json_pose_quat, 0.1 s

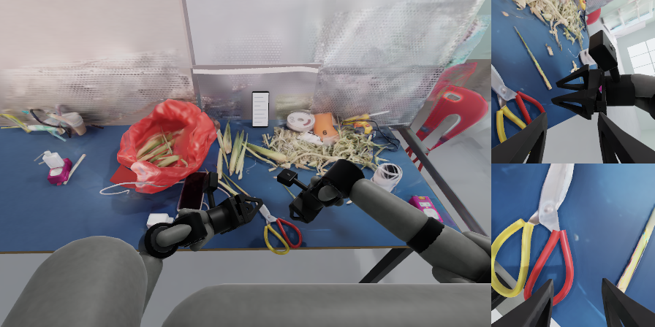R 455 -90 71, 20 26 -94, 76 -65 -2, 40. L 413 40 166, 56 -77 -30, -22 -49 84, 44. Base. Camera 64 60 680, 70 0 -72, 0 -100 0
{"right": {"position": [0.455, -0.090, 0.071], "rotation": [0.080, -0.896, -0.412, -0.146], "gripper": 0.040}, "left": {"position": [0.413, 0.040, 0.166], "rotation": [0.502, 0.805, 0.056, 0.312], "gripper": 0.044}, "base": [0.000, 0.000, 0.000]}

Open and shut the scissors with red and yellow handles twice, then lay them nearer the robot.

{"right": {"position": [0.449, -0.091, 0.084], "rotation": [0.102, -0.891, -0.410, -0.169], "gripper": 0.045}, "left": {"gripper": 0.045}}
